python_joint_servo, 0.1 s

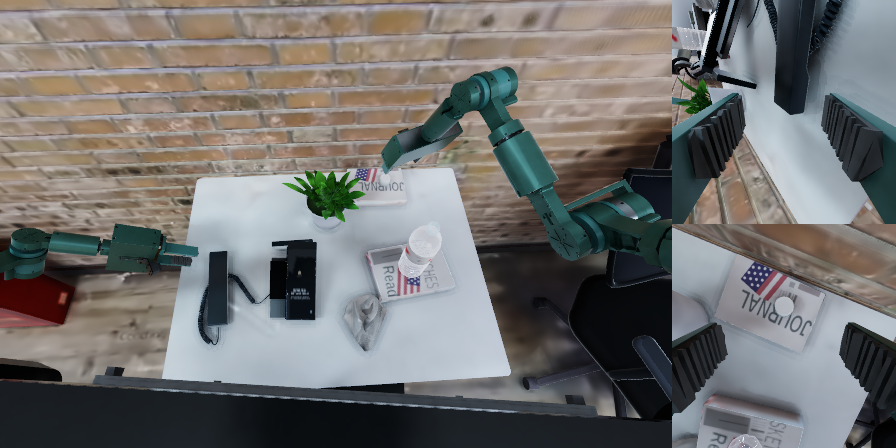R joints -51 87 76 -69 13 86 0, 594 -138 176, 29 16 -94, 48 -88 -1, 80. L joints 88 48 -60 -61 55 -51 25, 349 382 72, 15 -81 -57, -13 55 -82, 53. Torso joints 17. Base. Head 3 62. Camera 61 4 818, 47 2 -88, 5 -100 1
right.servo_j([-0.896, 1.516, 1.324, -1.206, 0.226, 1.502, -0.004])
right.gripper.move(0.080)
left.servo_j([1.541, 0.843, -1.042, -1.057, 0.956, -0.882, 0.430])
left.gripper.move(0.053)
torso.move(0.017)
base.move(0.000, 0.000, 0.000)
head.move(0.050, 1.081)

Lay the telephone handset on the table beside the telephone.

left.servo_j([1.591, 0.761, -1.077, -1.156, 0.943, -0.882, 0.380])
left.gripper.move(0.073)
